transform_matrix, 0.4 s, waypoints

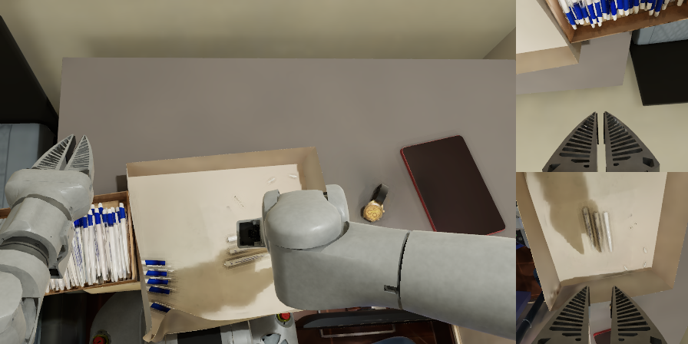R 514 -201 145, 13 -30 -94, 99 -6 15, 38. L 689 172 221, 83 -12 -55, 14 99 0, 10. Camera 372 27 881, 34 -19 -92, -14 -98 15
right matrix: 0.099 0.986 0.131 0.514 0.952 -0.056 -0.302 -0.201 -0.291 0.155 -0.944 0.145; gripper: 0.038
left matrix: -0.542 0.140 0.829 0.689 0.075 0.990 -0.119 0.172 -0.837 -0.002 -0.547 0.221; gripper: 0.010

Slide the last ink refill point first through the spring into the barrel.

right matrix: 0.277 0.929 0.244 0.510 0.950 -0.228 -0.212 -0.240 -0.141 0.291 -0.946 0.199; gripper: 0.040
left matrix: -0.542 0.141 0.828 0.689 0.075 0.990 -0.120 0.172 -0.837 -0.003 -0.547 0.221; gripper: 0.012
